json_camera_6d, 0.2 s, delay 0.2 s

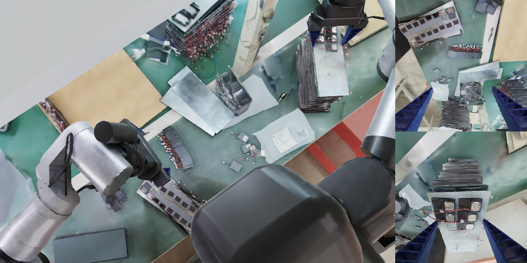R 351 -239 1003, 0 45 89, 100 -5 2, 79. L -103 49 889, 21 6 98, -59 -79 17, 102. Camera 1119, 0 -21 -98
{"right": {"position": [0.351, -0.239, 1.003], "rotation": [-0.054, -0.891, 0.451, 0.999, -0.050, 0.020], "gripper": 0.079}, "left": {"position": [-0.103, 0.049, 0.889], "rotation": [-0.783, 0.608, 0.132, -0.587, -0.792, 0.169], "gripper": 0.102}}

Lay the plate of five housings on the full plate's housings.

{"right": {"position": [0.351, -0.237, 1.012], "rotation": [-0.052, -0.891, 0.451, 0.999, -0.049, 0.018], "gripper": 0.069}, "left": {"position": [-0.103, 0.049, 0.889], "rotation": [-0.783, 0.608, 0.132, -0.586, -0.792, 0.169], "gripper": 0.103}}
